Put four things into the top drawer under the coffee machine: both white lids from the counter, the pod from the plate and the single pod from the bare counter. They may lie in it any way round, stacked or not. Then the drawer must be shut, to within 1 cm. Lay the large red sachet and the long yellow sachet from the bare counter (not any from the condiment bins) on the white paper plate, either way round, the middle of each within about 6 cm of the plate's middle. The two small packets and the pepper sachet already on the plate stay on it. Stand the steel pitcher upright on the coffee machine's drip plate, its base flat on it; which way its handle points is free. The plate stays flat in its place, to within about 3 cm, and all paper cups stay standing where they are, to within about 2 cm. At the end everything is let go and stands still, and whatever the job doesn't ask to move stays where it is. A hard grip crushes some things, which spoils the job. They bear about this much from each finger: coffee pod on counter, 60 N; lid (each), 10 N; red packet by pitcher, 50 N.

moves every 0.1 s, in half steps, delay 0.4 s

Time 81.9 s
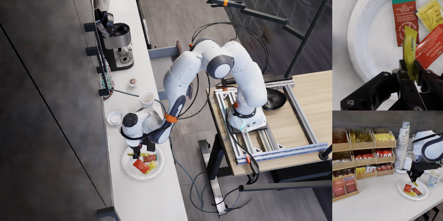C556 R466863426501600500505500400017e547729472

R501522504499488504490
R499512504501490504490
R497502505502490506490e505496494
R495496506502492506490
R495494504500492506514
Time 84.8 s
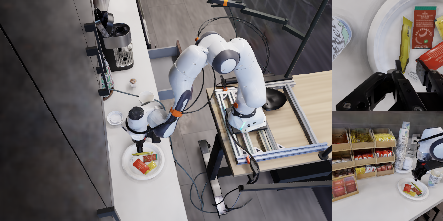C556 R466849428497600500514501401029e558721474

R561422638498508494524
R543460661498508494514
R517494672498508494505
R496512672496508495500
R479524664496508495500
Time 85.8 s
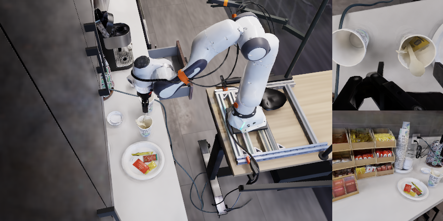C556 R473821480499600503502503400075e582707482

R414548656498504499500
R412548657498504499500
R410550657495504497500
R411552659495506497500
R417572651495506497500
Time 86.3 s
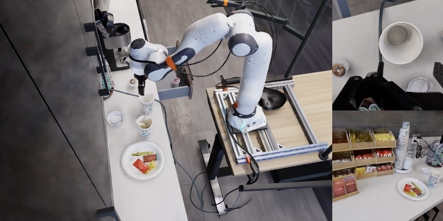C556 R466826507499600502496502400075e574711489

R423590643496504495500
R438608603496502495500
R450618571496500495500
R461610536494500495500
R467596516
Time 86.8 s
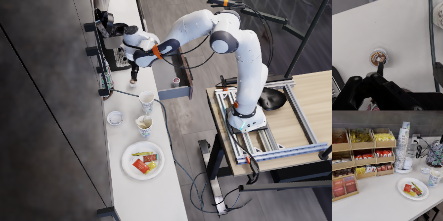C556 R455834537498600502490502400075e561720500

R471574508
R477558507
R481538506
R483526505
R485518504
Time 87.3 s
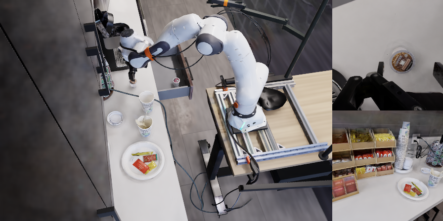C556 R451851545501600501489501401075e551731507

R485514504
R487516504
R487516504
R488516501
R490514501
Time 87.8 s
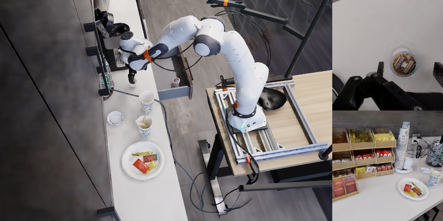C556 R450854546500600501489501401075e549734509

R494508500
hold
hold
R504494499
R505494496
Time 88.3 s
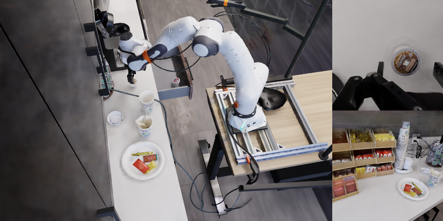C556 R449857546500600500490500401075e548735509

R505496496
R507496496
R508496498
R508496498
R508496498
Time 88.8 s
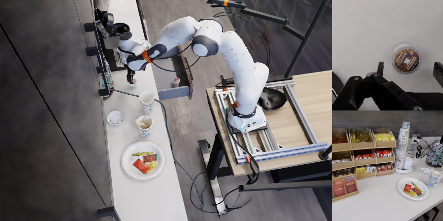C556 R448856546500600500490500401075e547736510

R508496498
R508496498
R506496498
R506496498
R504498499
R504500499
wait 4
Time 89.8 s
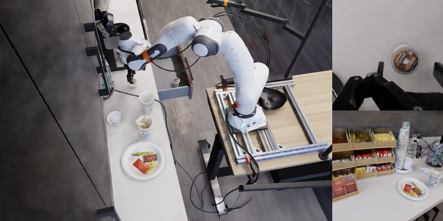C556 R449856546501600499490500401075e548735510

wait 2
R501518502
R501536502
R499552504
R493562506
R488562508
R483558507
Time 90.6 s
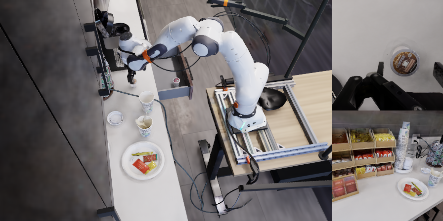C556 R450857545502600499490499401075e547736510

R481542508504500505500
R481530508504500505500
R481520508504500505500
R481514508
R483514505502502506460
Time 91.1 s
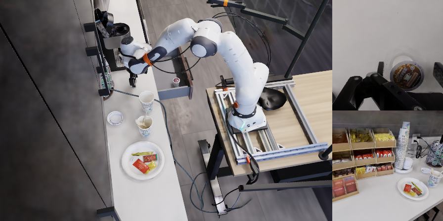C556 R451865545502600499491499400075e546738511

R485514504501502504460
R488512503501502502460
R492508502500502500460
R492502502500502500460
R494502502500502500460
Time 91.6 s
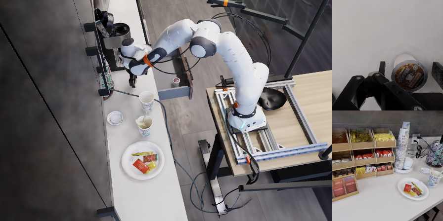C556 R450866546500600500491500400061e546739511

R496502501500502500460
R500502500500500500460
hold
hold
hold
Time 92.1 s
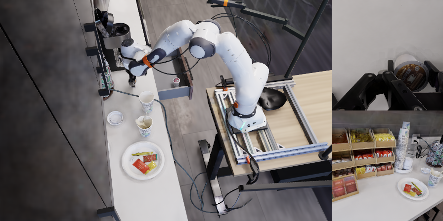C556 R449867546500600500490500400050e545739511

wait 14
R504480501
R507460502
R536442523
R563426546
R605430574
R635440592
R648456601
R647468603
R627478609
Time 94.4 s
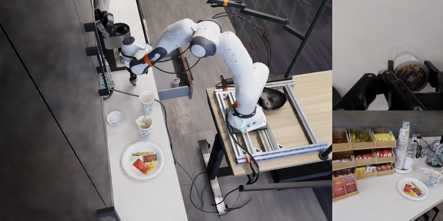C556 R454864552500600501490501400050e548737513

R611484616
R583490628500500506490
R561496638500500506490
R533508649498500507490
R507520658498500509490
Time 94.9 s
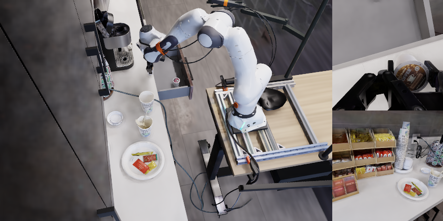C556 R480863574503600501490501400050e558731519

R489540664498500507490
R483558663497500505490
R479590642
R477614621495500504490
R473632581495500504490
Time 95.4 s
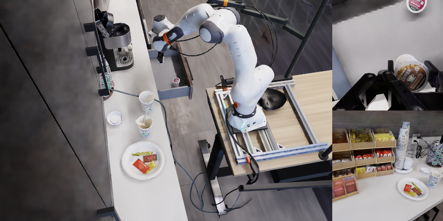C556 R493867601501600503490503401050e562738530

R473642550
R471622529
R469598524
R468564526502500506490
R468542526502500508490
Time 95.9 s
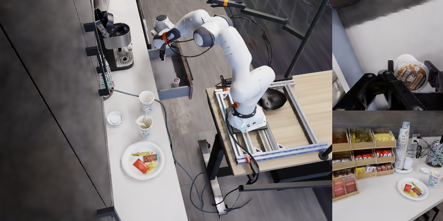C556 R494889619502600501490501401050e558759542

R470524525502500508490
R473516522502500506490
R476502519502500506490
R478494517502500506490
R481494514
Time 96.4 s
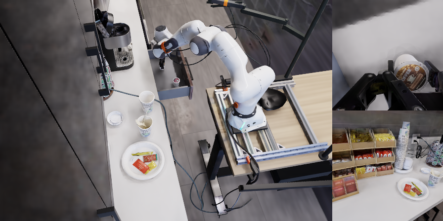C556 R493907620502600500490500401050e556775545

R484494511
R484492511499500504518
R486494508499500504518
R486494508499500504518
R489492505499500504511
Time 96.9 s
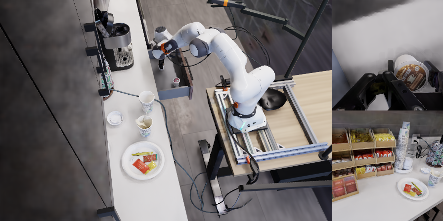C556 R492909621501600501490501401050e556778545

R492490502
R496490501
R499494498
R503496497
R505496496
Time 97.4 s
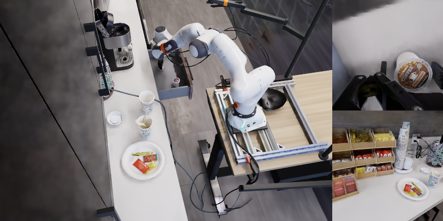C556 R490909622500600501490501400067e556779545

R505496496
R505498496
R503498497
R503498495
R503498495
R503498495
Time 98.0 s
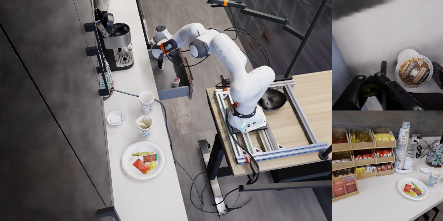C556 R490908622499600501490501401067e556779546

R503498497
R503496497
R503496497
R504496499
R502496499
R502496499
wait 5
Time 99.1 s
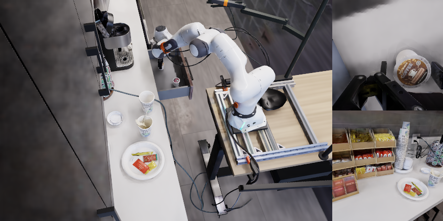C556 R490908622499600500490500400067e556778546

R501478502
R501454502
R498412494
R498376486
R495348460501500498468
R492332436503498497468
R486338402505498494472
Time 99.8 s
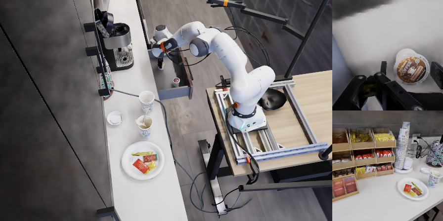C556 R489902623498600501490501400067e556771544

R483350376507500494481
R478372354508500493491
R475390343511500495500
R470404340515500496500
R467412345518500497500
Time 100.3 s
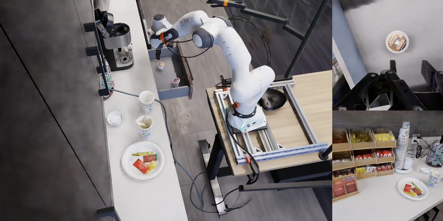C556 R485876614497600504493503400035e558752537

R463414350519500501500
R461414357520500503500
R457416360520500503500
R453416361520500503500
R447424361520500503500
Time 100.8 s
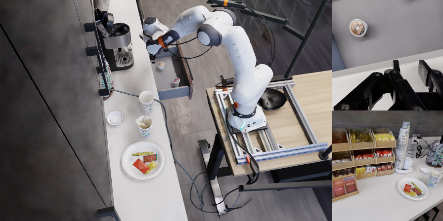C556 R476857580501600509497509401035e559730518

R443428360520500503500
R440438357520500503500
R435444356521502502500
R428456354519502501500
R422466354519502501500
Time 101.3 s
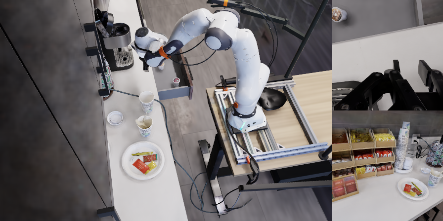C556 R468845554500598518500518402035e562720504

R414480356520502503500
R403490360520502503500
R393510362520502503500
R386528365520504503500
R378546367520504505500
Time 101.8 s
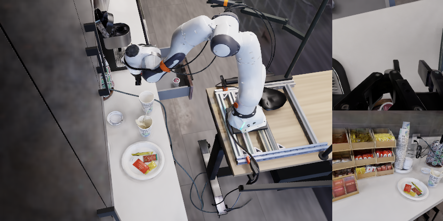C556 R459838523500596528503528404035e561718492

R374558366520504505500
R372564367520504505500
R370564367518504503500
R380566387516506504500
R391568405514506504500
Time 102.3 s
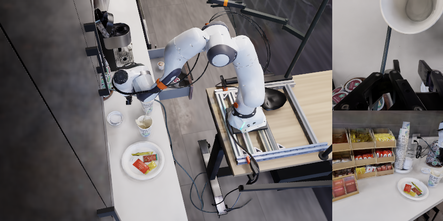C556 R446842492499592538505538408035e550726481

R410570443512506505500
R429570471510506505500
R444562493508506506500
R456552507506506507500
R462532507506506507500
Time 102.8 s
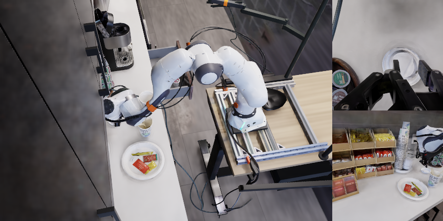C556 R433853471500590544507544411035e538741472

R465518502506506507500
R466508497504504507500
R468506497504504507500
R472506498504504507500
R472508498504504507500
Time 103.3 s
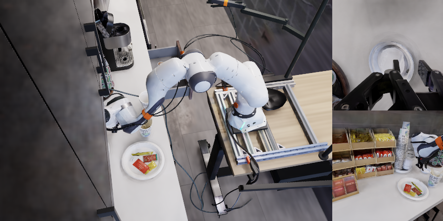C556 R431860472501589545506545411035e534748470

R475506499504504507500
R477502498504502505500
R483496499
R489490499
R496490501
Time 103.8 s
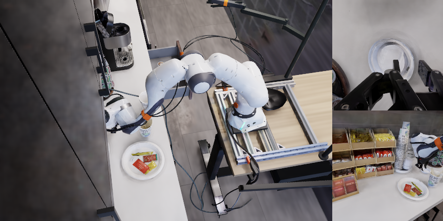C556 R429862471499589547504546412035e533750470

R501492502
R502496501
R504500501
R506500500
R506500500
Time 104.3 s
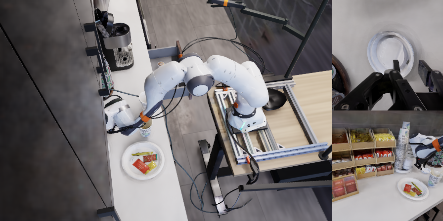C556 R426861471498588547503547412035e532753469

R504500501
R504500501
R504500501
R504500501
R504500501
R504500501
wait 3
R500496500
R501512502
R501528502
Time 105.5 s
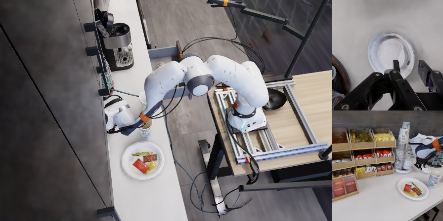C556 R427862471499588548503548412035e532753469

R499538504
R495546504
R488538503499500502484
R485532500497500505484
R483522499497500505488
R482518497497500505500
R482516497
R482516497
